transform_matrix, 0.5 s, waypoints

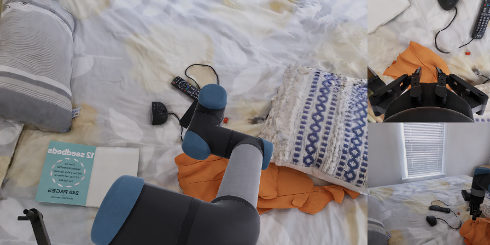R 510 18 169, 0 0 -100, 90 -43 0, 39. Camera -15 35 1208, 50 6 -86, 12 -99 0
matrix: 0.428 0.904 0.001 0.510 0.904 -0.428 -0.002 0.018 -0.001 0.002 -1.000 0.169; gripper: 0.039

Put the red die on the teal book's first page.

matrix: 0.909 0.417 -0.003 0.726 0.417 -0.909 -0.002 -0.056 -0.003 0.001 -1.000 0.051; gripper: 0.040
